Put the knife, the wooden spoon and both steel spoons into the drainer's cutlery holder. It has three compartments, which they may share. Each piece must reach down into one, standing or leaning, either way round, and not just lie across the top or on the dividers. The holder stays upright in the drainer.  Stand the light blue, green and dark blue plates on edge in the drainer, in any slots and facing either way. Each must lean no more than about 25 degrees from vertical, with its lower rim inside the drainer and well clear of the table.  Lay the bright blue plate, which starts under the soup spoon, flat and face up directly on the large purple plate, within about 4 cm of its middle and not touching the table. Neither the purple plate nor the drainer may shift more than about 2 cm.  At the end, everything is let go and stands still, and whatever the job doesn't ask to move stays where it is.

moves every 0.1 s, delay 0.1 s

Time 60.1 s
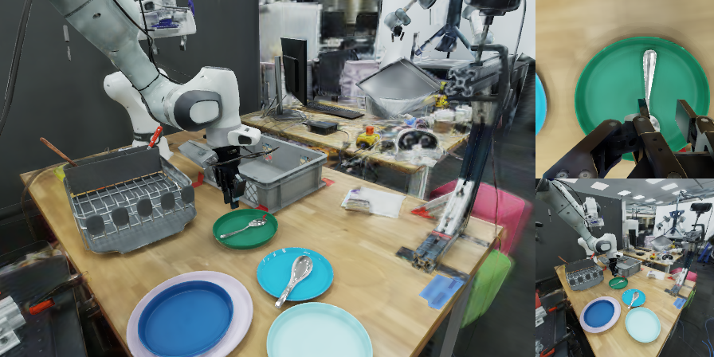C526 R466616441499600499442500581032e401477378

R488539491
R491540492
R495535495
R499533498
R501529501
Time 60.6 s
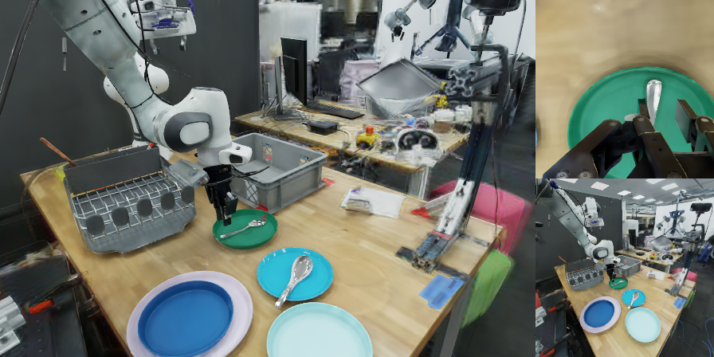C526 R461628436500600498441502581032e402479380

R502526503
R503521504
R504520505
R505518506503501501500
R505518507503501501500
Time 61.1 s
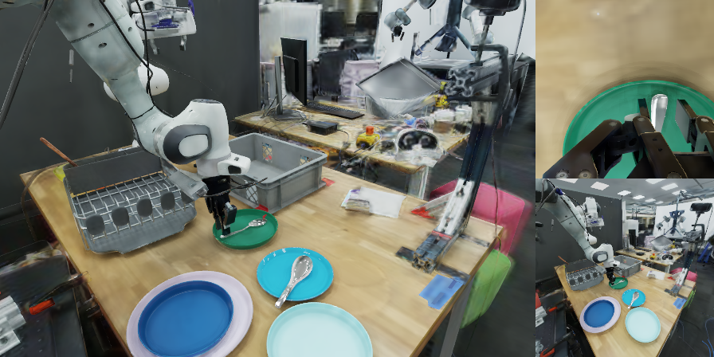C526 R460633435500600498441502580032e403482382

R505517507
R506517507
R506516507
R506515508
R506514508
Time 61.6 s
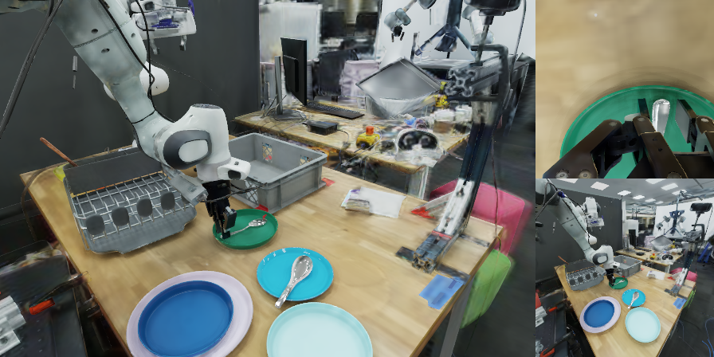C526 R460635435500600498441501581032e404484383

R506514508
R506513508
R506512507
R506511507
R506511507
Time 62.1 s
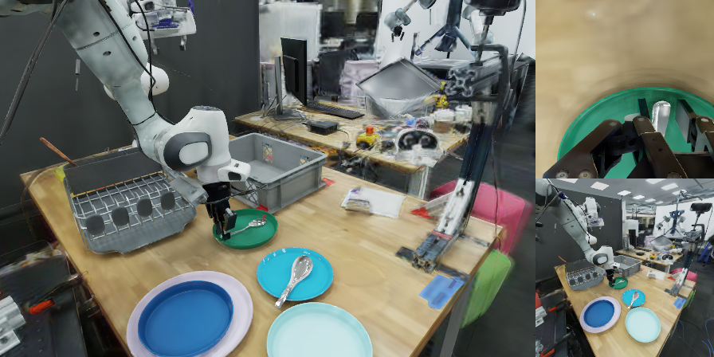C526 R460637435500600498441501581032e405485383

R506510507
R506510507
R506510506
R505508504
R503504503
R501501502
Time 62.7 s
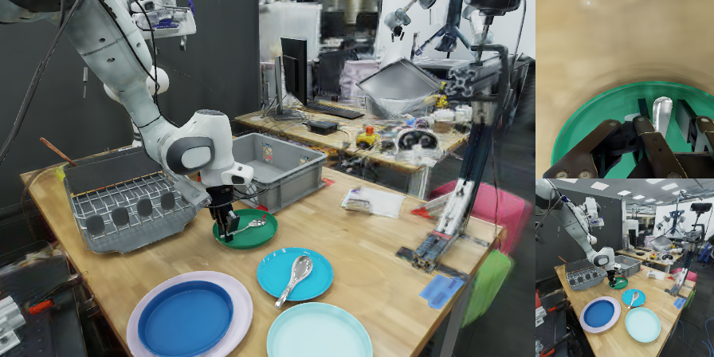C526 R461639437499600500441499581032e406487384

hold
R498501499
R498501498
R498501498
R498501498
R498501498
R498501498
R498501498
R498501498
R498500498
R498500498
R498500498499500500468
R498500498499500500468
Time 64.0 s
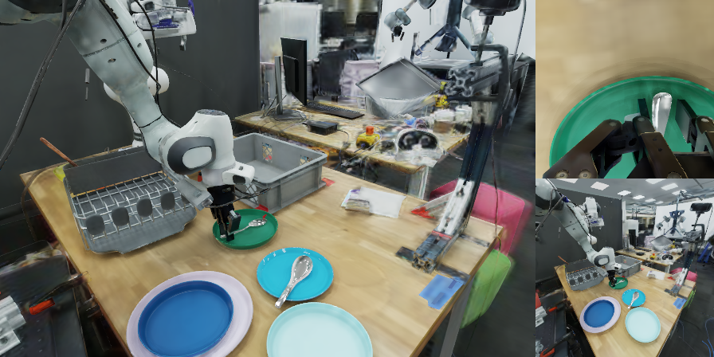C526 R462639437500600501441499581031e406487384

R498500498499500500468
R496500499499500500484
R496500499499500500484
R496500499499500500484
R496500499
R496500499
R496500499
R496500499
R497500499
R497500499
R497500499
R497500499
R497500499
R497500499
R497500499
R497500499
R497500499
R497500499
R497500499
R497500499
R497500499
R497485498
R497469498
R497454499
R499439499500501500490
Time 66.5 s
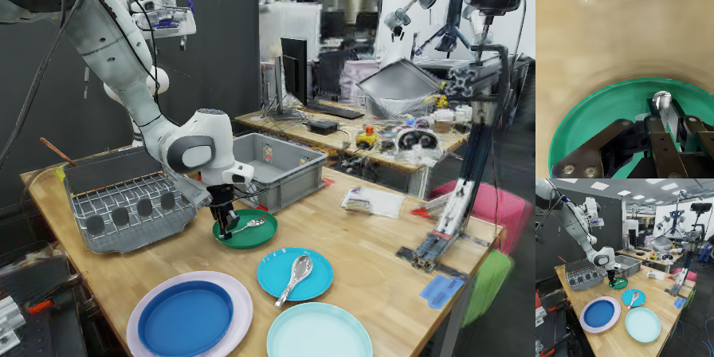C526 R461638437499600500441499581016e405486384

R499427500500503502490
R497422499500505503490
R492418501500509507490
R487417504501511509490
R483417506501513512490
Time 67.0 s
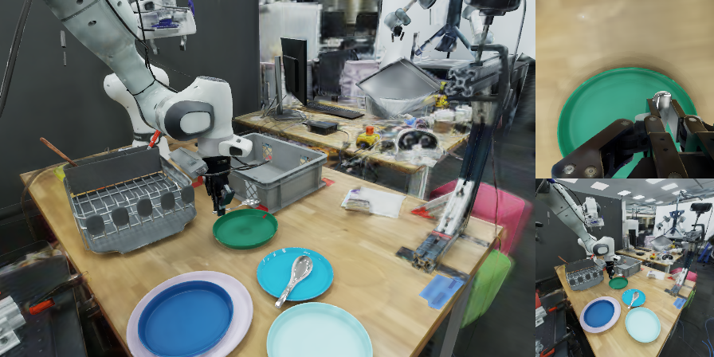C526 R457618440492600500444495582016e400475377

R482418509501515513490
R482419512501516515490
R484420514502516515490
R482422517502517515490
R480425519502517516490
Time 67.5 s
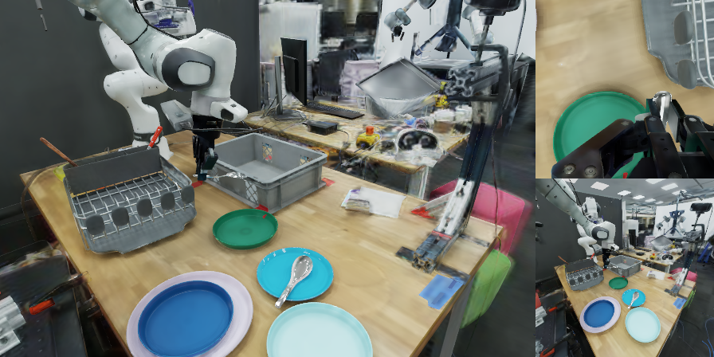C526 R447593444472596503458485590016e396466368

R473430522501518517490
R468434525501518518490
R468445525501517516490
R469454524500516514490
R473461521500514513490
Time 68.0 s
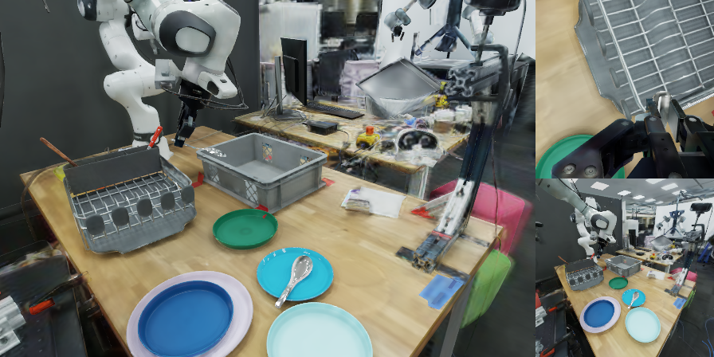C526 R433573453452587512480476595016e395462363

R473466521500514512490
R472469522500514512490
R472471521500513512490
R470473522500513512490
R469476522499513512490
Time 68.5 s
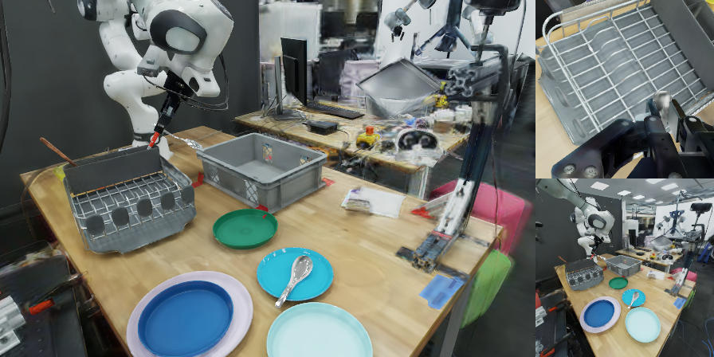C526 R419566463440577520498473596016e393462363

R469479521499512511490
R468483520499512511490
R467487521499512510490
R469490521499512510490
R469492523499512509490
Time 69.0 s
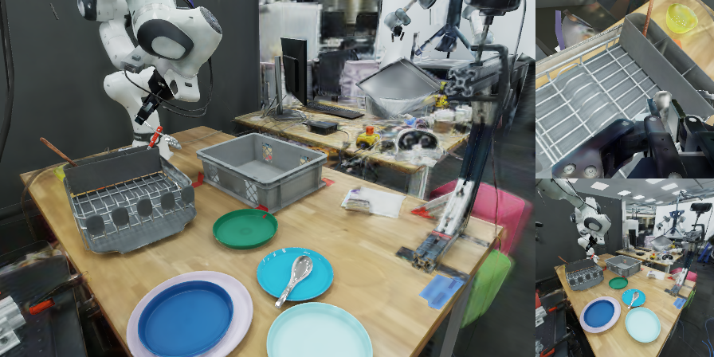C526 R402562473430565529515474595016e392462364

R468494525499513509490
R470495525499512508490
R469496526499512509490
R469496526499512509490
R471496526499512509490
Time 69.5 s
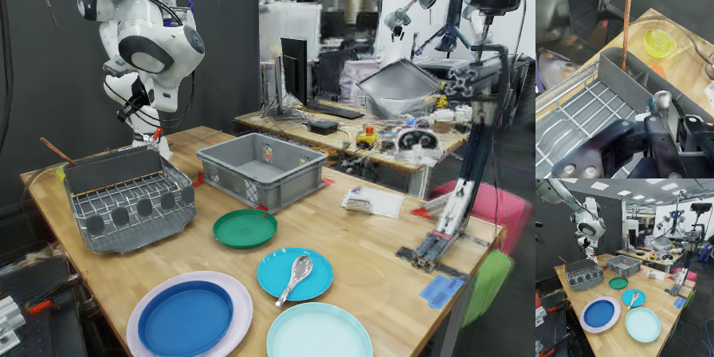C526 R388562481425556537528476593016e390462366

R470496526498512509490
R470495527498512509490
R471495526498511509490
R470495527499511509490
R469495528499511510490
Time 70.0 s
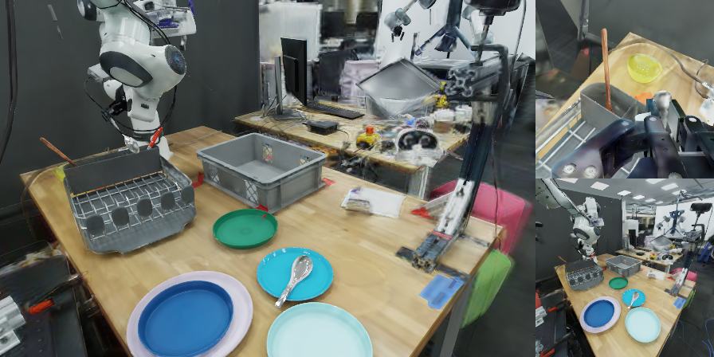C526 R373563490423545546542481589016e388464370

R471495527499511509490
R470496528499511509490
R470496528499511509490
R472495527500510509490
R483495522500507506490
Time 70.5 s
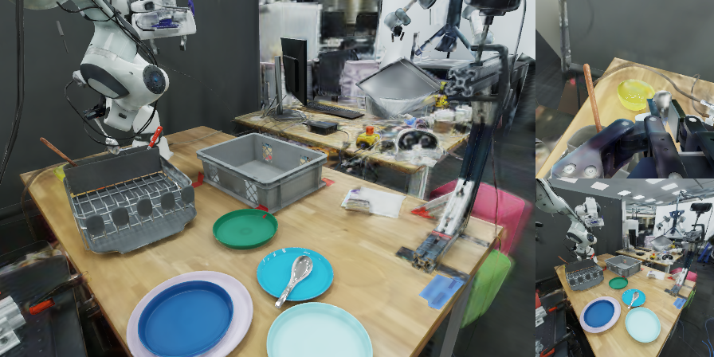C526 R358564499423534554554489583016e386466374

R488494521501506504490
R493493521501506503490
R493492522502506503490
R493492520502506502490
R495493519502505501490
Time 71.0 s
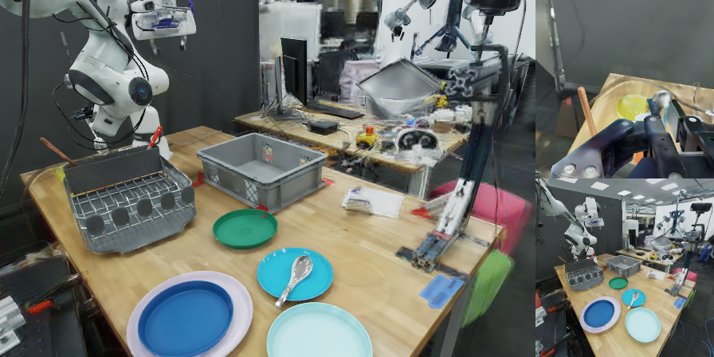C526 R350564504424527559561495579016e384468377

R497493517502504501490
R499492516502504500490
R500492516502504500490
R500492516502504500490
R500492515502503500490
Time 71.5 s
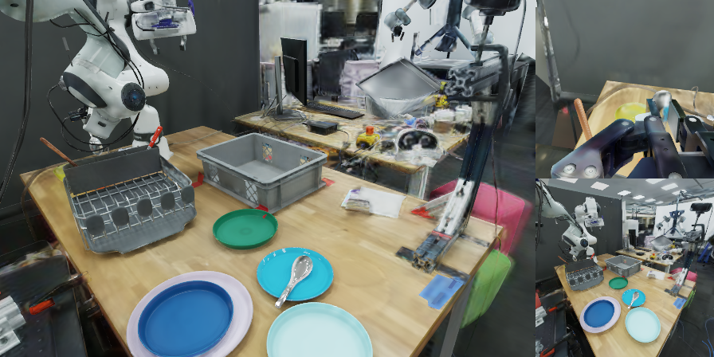C526 R347565506425525562563497578016e384469378

R502492514502503499490
R505492513502502499490
R507492512502502498490
R507492511502502498490
R507491511501502498490
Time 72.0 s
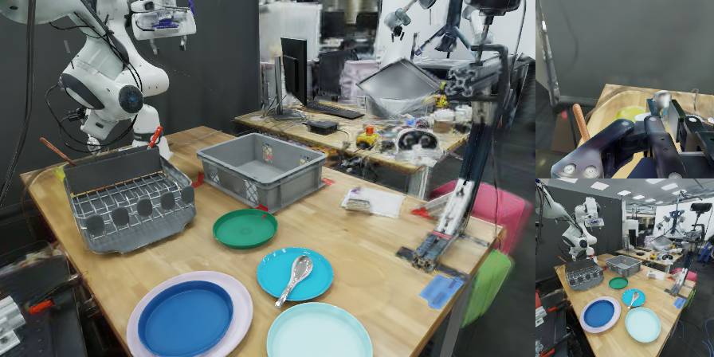C526 R345565507425524562564498577016e383470379

R507491510501502498490
R506492509
R503494505
R501497502
hold
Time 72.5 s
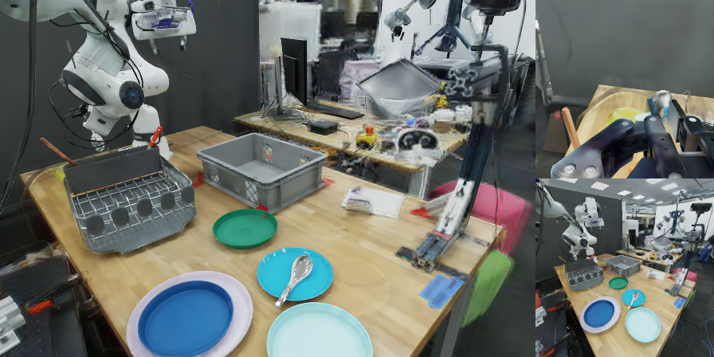C526 R347563510427524564565495576016e383470379

hold
hold
hold
hold
hold
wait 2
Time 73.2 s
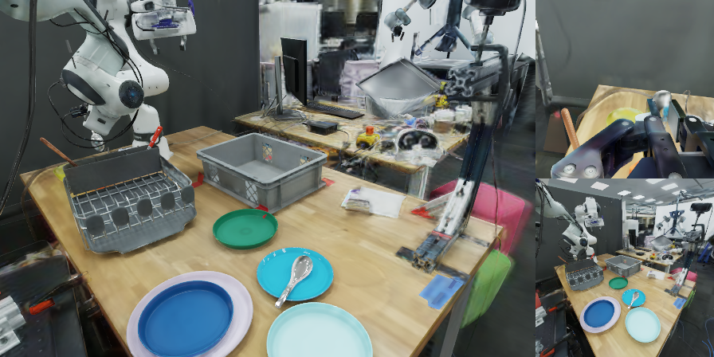C526 R347563510427524564565496576016e383470379

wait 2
R501507498
R503514498
R504525497
R506534498
R507541498
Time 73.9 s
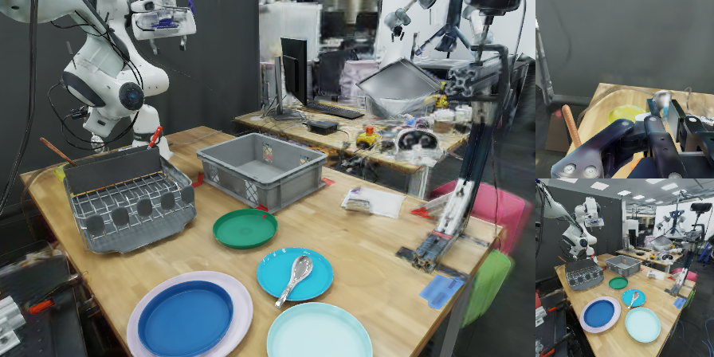C526 R347565509427525564565497576016e384471380

R509543499
R508531502504499500490
R508526505504500501490
R507521506505500501490
R507520506505500501490
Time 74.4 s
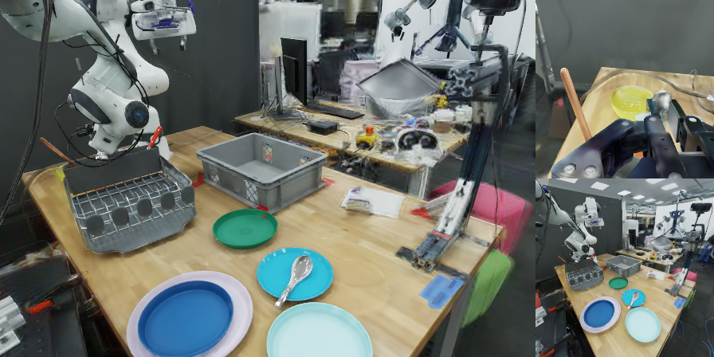C526 R348579507427527563565498576016e386476384

R506515505505500501490
R506513505505500501490
R506511505505500501490
R506510505505500501490
R506508505505500501490
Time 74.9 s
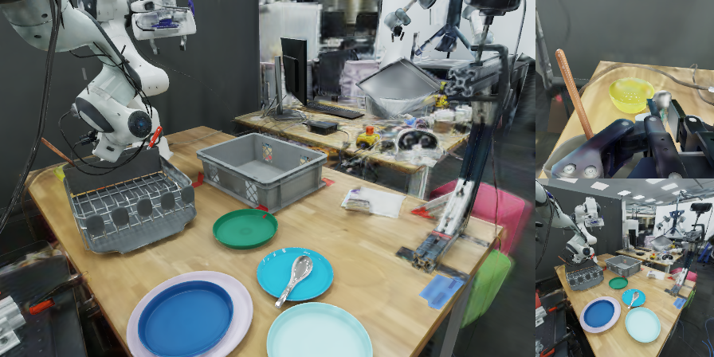C526 R349584507427528563565498576016e387479387

R506508505505500501490
R506508505505500501490
R506509505505500502490
R505507505504500502490
R505505505504500501490
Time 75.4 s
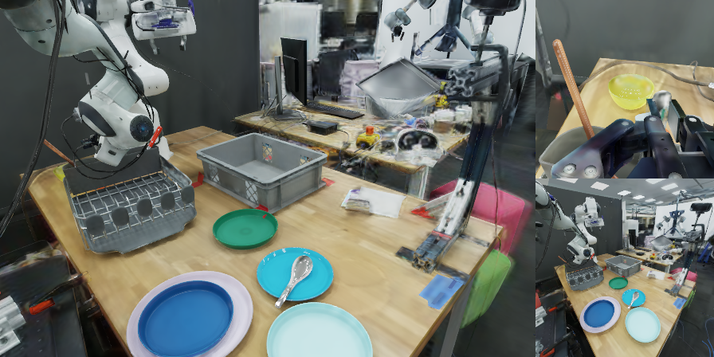C526 R350588507427527563565498576016e387481388

R505502505505500501490
R504500504505500501490
R504500504505500501490
R504500504504500501490
R504501503504500501490
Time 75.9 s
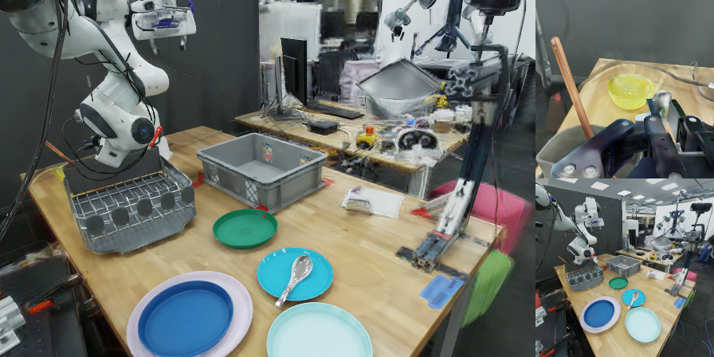C526 R350588508427526563565497576016e388482388

R503502503
R502501502
hold
hold
R498498500
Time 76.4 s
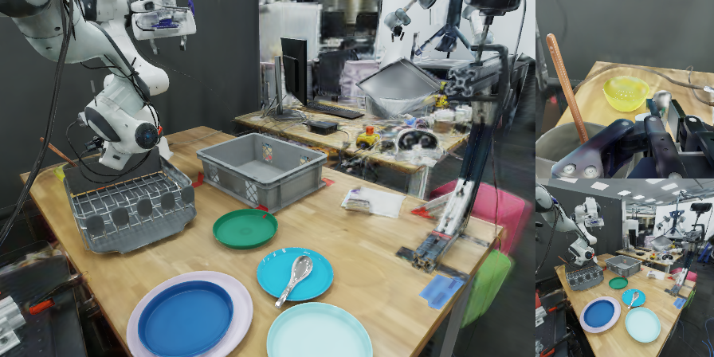C526 R351588509427524564565495576016e389484389

R498499499
R498499499
R498499498
R498499498
R498499498
R498500498
R499500498
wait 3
R500500499499500500520
R500500499499500500520
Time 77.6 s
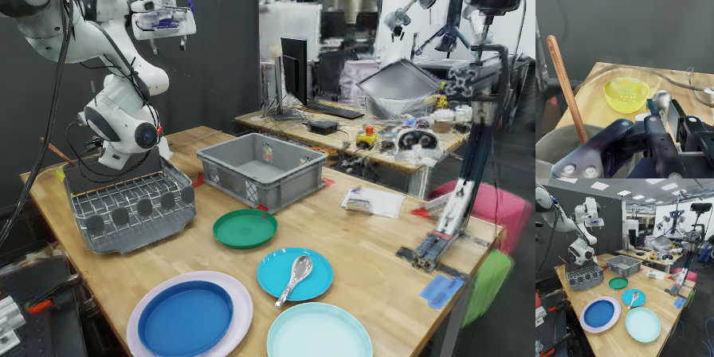C526 R351588509427523564565495576016e389484389

R500500499499500500520
R500500499499500500512
hold
hold
hold
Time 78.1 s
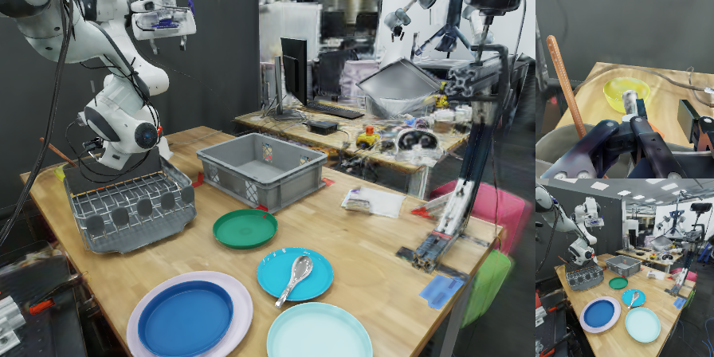C526 R351588509427523564565495576036e389484389

hold
hold
hold
hold
hold
hold
